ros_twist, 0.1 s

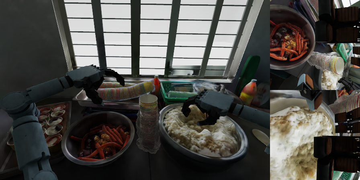R 503 -262 255, 6 12 -99, -92 -38 -10, 50, tips -74 -70 110, -82 -129 117, -61 -143 115, -14 -81 61, 5 -92 53. L 514 116 367, 7 -23 -97, 87 -46 17, 115, tips -79 57 118, -103 183 107, -80 198 102, -12 82 61, 8 92 53. Base. Camera 50 -1 617, 90 0 -44, 0 -100 0

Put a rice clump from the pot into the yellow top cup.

right_twist: {linear: {x: 0.000, y: 0.000, z: 0.000}, angular: {x: 0.00, y: 0.00, z: 0.00}}
right_gripper: {position: 0.050}
right_thumb: {thumb_x: 0.000, thumb_y: 0.000, thumb_z: 0.000}
right_index: {index_x: 0.000, index_y: 0.000, index_z: 0.000}
right_middle: {middle_x: 0.000, middle_y: 0.000, middle_z: 0.000}
right_ring: {ring_x: 0.000, ring_y: 0.000, ring_z: 0.000}
right_little: {little_x: 0.000, little_y: 0.000, little_z: 0.000}
left_twist: {linear: {x: 0.000, y: 0.000, z: 0.000}, angular: {x: 0.00, y: 0.00, z: 0.00}}
left_gripper: {position: 0.116}
left_thumb: {thumb_x: 0.000, thumb_y: 0.000, thumb_z: 0.000}
left_index: {index_x: 0.000, index_y: 0.000, index_z: 0.000}
left_middle: {middle_x: 0.000, middle_y: 0.000, middle_z: 0.000}
left_ring: {ring_x: 0.000, ring_y: 0.000, ring_z: 0.000}
left_little: {little_x: 0.000, little_y: 0.000, little_z: 0.000}
cmd_vel: {linear: {x: 0.045, y: -0.010}, angular: {z: 0.00}}
